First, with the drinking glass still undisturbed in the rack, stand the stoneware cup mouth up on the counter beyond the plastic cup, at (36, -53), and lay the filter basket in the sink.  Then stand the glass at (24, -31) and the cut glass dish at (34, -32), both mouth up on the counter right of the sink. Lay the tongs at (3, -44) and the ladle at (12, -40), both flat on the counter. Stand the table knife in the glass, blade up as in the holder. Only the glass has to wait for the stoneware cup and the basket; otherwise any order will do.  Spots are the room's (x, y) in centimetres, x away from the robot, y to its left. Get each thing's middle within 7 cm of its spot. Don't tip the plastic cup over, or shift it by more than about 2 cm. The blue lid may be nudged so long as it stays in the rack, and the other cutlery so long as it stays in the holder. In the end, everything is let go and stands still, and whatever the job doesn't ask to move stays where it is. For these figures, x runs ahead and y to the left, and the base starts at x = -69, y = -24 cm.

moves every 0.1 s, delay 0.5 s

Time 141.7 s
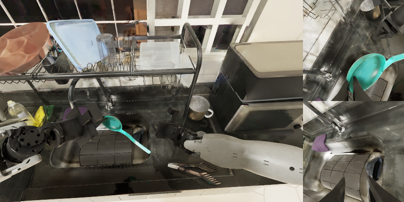C548 R507655350443549566578557526029e637609274 L465609327551554568551545426006e357557219 E500549

R520477494e518488483 L516525498494498495494
R521481493501500501500 L516521500495497495494
R520481485 L515524503495495494494
R522473484500498502500 L517531503494495494494
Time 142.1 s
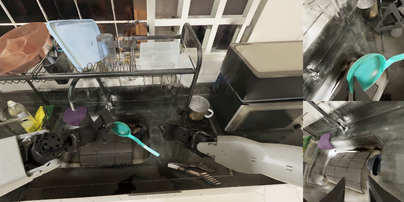C548 R514648344440547564576559528029e645604268 L470620328551555566558536426006e359566226 E500549

R520479492 L516525498494498495494
R522481493501500501500 L517521500495497495494e510526507
R522477490501500502500 L518523504495494494494e513531508
R524472488502500503500 L521533503493492493494e517537511
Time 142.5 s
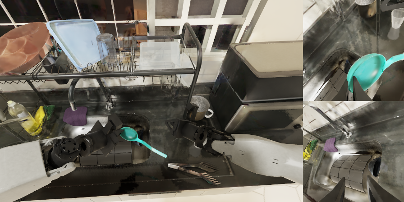C548 R521638342438544565574560530029e653598262 L476630328551556565564526428006e361574232 E500549

R522481494 L521530494492496494494
R523486497504503502500 L520521498494495495494
R524484497506504505500 L520519505495492495494
R529482496507505506500 L526524505494492493494
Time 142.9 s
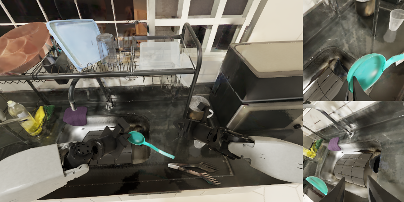C548 R528632338437543565573562530029e659592256 L481639328552557563568516429006e364582236 E500549

R525491497504504503500 L522519499495496494494
R524491498504504504500 L520518500496495495494
R525486499507505506500 L519523503495492495494
R531486498508506507500e510485473 L524527504493491494494
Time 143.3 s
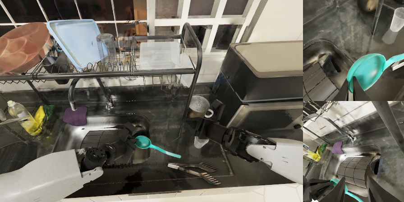C548 R536622335436536568570564532029e666584248 L488651329549560564577505436006e370595240 E500549

R525492498505505504500 L522518499495495495494
R525494497505505505500 L519518501497495496494e519523499
R528491496506505506500 L519523503496494496494e522526498
R530488497507506506500 L520531504495493496494
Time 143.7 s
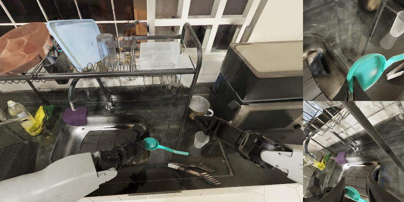C548 R546617334437525574566567534029e671578239 L496660331547561564583495444006e377605243 E500549

R523494499504505503500 L519521498496497496494
R515497499502503502500 L514518500498499498494
R511495499502502503500 L510518503
R511495499502502502500 L506520506500498499494
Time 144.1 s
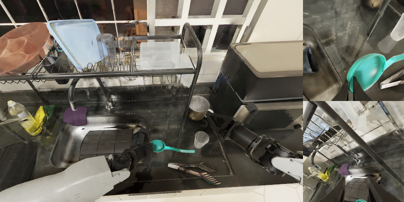C548 R555612334441511580562569537029e673574232 L503669332545562564587486452006e385615245 E500549

R510497499501502501500 L508516503
R507498499 L507512499
R504499500 L505509499
R502499500 L503507501
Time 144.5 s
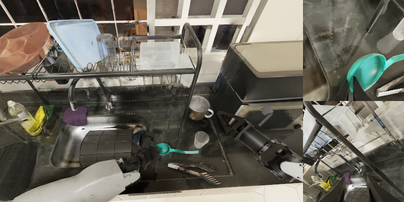C548 R563608333445502583560570538029e675570227 L510679332545564563588480457006e392623245 E500549

L502506500
L501506501e504504495
L502506499e505504495
L502505498
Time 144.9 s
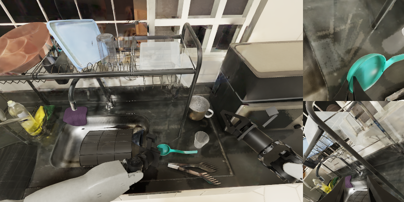C548 R565607333446500584560571538029e675568226 L511686333544564563589480459006e396626245 E500549

L501504499
L500504501
L500502501
hold
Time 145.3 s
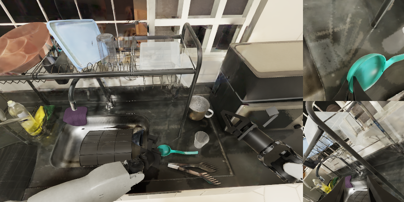C548 R565607333446500584560571538029e675568226 L512689333544563564589480458006e397627245 E500549

L501498501
L501498501
L501498500
hold
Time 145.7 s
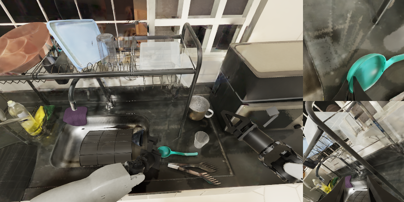C548 R566607333446500584560571538029e676568226 L512691333544564563589480459006e398629244 E500549

hold
hold
hold
hold
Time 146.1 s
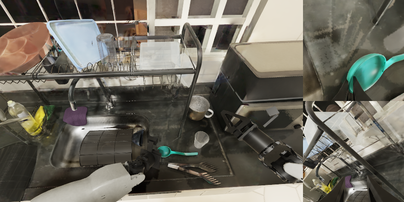C548 R566607333446500584560571538029e676568226 L513691333544563563589480458006e398629244 E500549

hold
hold
hold
hold
L500498500500500500516
L500498500500500500516
L500498500500500500513
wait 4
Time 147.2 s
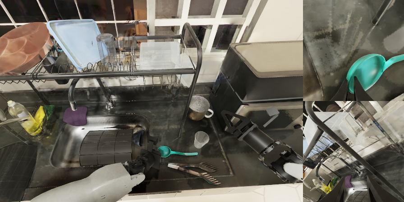C548 R566607333446500584560571538029e676568226 L513691333544563564589480458014e398629244 E500549

hold
hold
L498497498
L496494495
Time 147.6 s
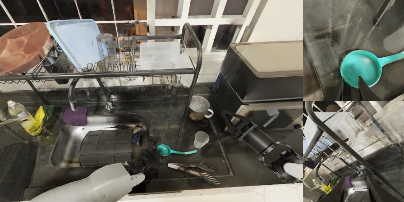C548 R566607333446500584560571538029e676568226 L513691333544563564589480458021e398629244 E500549

L491487491
L488482487
L481470490502501499500
L477460494504501499500
L472450498506502498500
L471447500506502498500
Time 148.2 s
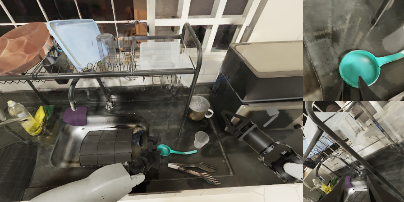C548 R566607333446500584560571538029e676568226 L513690332545563564588479458021e397628244 E500549

L469444501506502498500e469466484
L470443502507502498500e471465483
L471447497506502498500
L472452494504502498500
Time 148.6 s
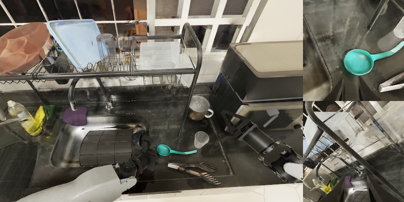C548 R566607333446500584560571538029e676568226 L506678328547560565587480456021e389621240 E500549

L470447499505501498500
L469444502507501498500
L467446501507500499500
L464452502505497501500
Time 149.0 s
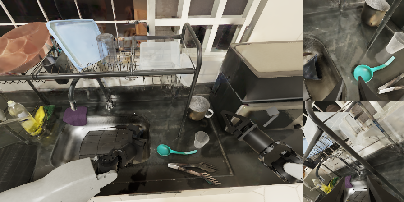C548 R566607333446500584560571538029e675568226 L495654330551551569585481452021e377608235 E500549

L475471501503498502500
L474472502503497502500
L484480500501497501500
L476473501502496502500
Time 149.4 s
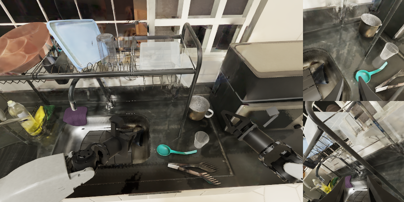C548 R566607333446500584560571538029e675568226 L486637329555545571583480448021e367593231 E500549

L480478502502497501500
L475472502503496502500
L480479502502497502500
L474469502504496502500
